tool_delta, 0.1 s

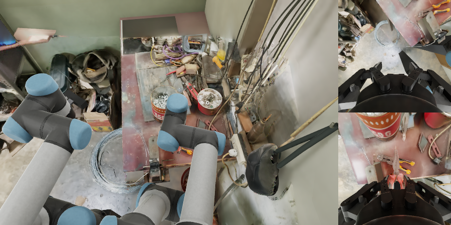R 31 938 433, 1 100 0, 100 -1 0, 43. L -367 795 388, 0 100 -4, 83 -3 -56, 85. Camera 1098, 0 86 52, 100 0 0

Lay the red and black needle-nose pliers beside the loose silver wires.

R510425492500500499460 L500500500
